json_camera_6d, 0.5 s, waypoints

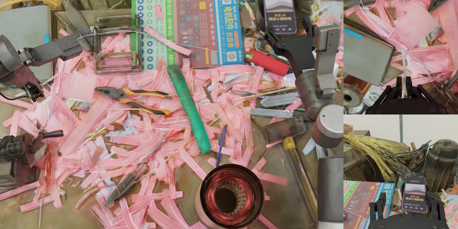R 252 -194 921, -17 -85 50, 99 -16 6, 72. L -308 -67 970, -3 9 100, 49 87 -6, 8. Camera 1020, 0 -26 -97
{"right": {"position": [0.252, -0.194, 0.921], "rotation": [-0.029, -0.500, -0.865, 0.986, -0.159, 0.059], "gripper": 0.072}, "left": {"position": [-0.308, -0.067, 0.970], "rotation": [0.873, -0.483, 0.067, 0.487, 0.871, -0.062], "gripper": 0.008}}

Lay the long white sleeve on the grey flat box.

{"right": {"position": [0.252, -0.194, 0.921], "rotation": [-0.029, -0.500, -0.865, 0.986, -0.159, 0.059], "gripper": 0.072}, "left": {"position": [-0.355, -0.127, 1.009], "rotation": [0.814, -0.577, 0.074, 0.578, 0.816, 0.010], "gripper": 0.000}}
